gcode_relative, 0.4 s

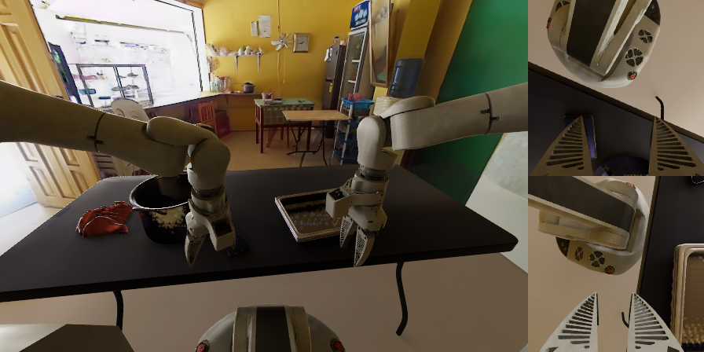R 177 -218 115, 0 0 -100, 97 24 0, 55. L 188 166 108, 19 12 -97, -51 86 0, 110. Base. Camera -244 25 570, 89 -1 -46, -1 -100 0

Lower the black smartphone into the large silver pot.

T1 G91 G1 X0.0 Y0.0 Z0.0 A0.0 B0.0 C0.0 S55.8
T2 G91 G1 X0.0 Y0.0 Z0.0 A0.0 B0.0 C0.0 S109.4
M100 (base) 19.5 -3.7 0.0
